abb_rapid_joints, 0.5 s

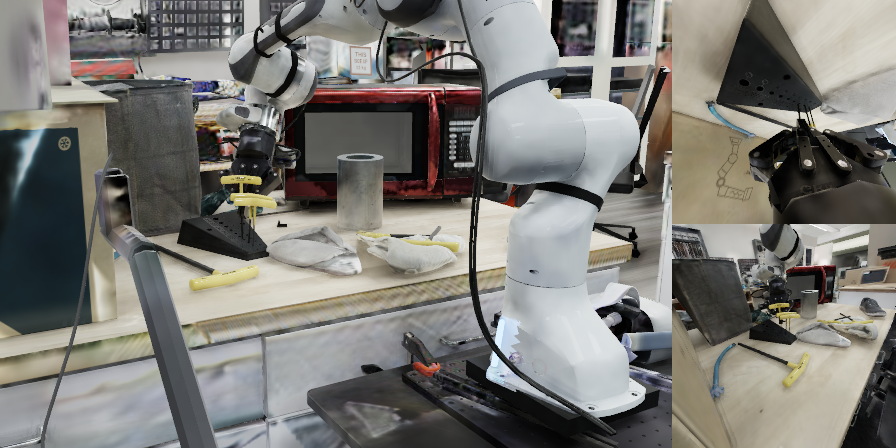R joints -2 41 16 -83 19 98 -134, 578 231 80, -45 41 -79, -67 -75 0, 3. Camera -737 744 415, 85 -47 -25, -48 -88 0
MoveAbsJ [-2.2,40.5,16.5,-83.3,19.1,98.3,-133.7], vmax, fine, tool0;
g_MoveTo 3.3;

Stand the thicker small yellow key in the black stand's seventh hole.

MoveAbsJ [-3.0,39.8,16.2,-85.3,18.9,99.3,-134.9], vmax, fine, tool0;
g_MoveTo 0.0;
